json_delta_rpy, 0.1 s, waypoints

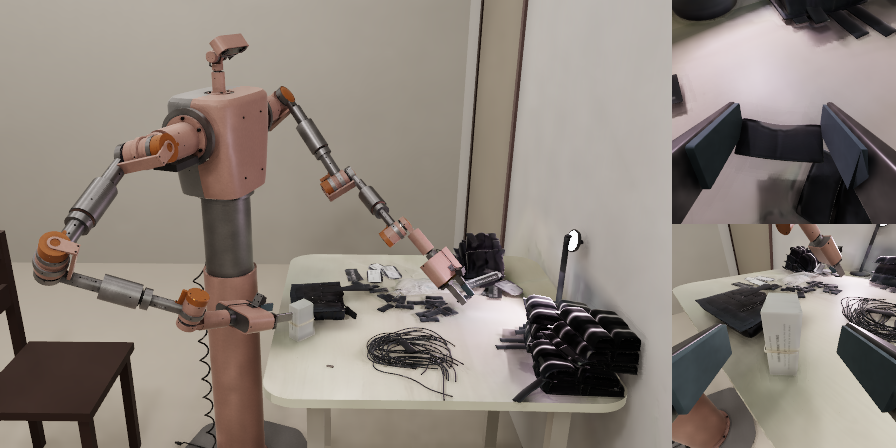R 321 -306 108, 41 88 -26, 91 -42 2, 72. L 770 87 48, 72 -16 -67, -22 -97 -1, 54. Camera 990 -1676 917, -32 88 -34, 94 34 0

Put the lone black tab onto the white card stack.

{"right": {"position": {"x": 0.8, "y": 0.1, "z": -0.7}, "rotation": {"roll": 0.3, "pitch": -0.1, "yaw": 0.2}, "grip": 0.91}, "left": {"position": {"x": -22.1, "y": -19.3, "z": 46.2}, "rotation": {"roll": -0.7, "pitch": 0.4, "yaw": 0.4}, "grip": 0.66}}
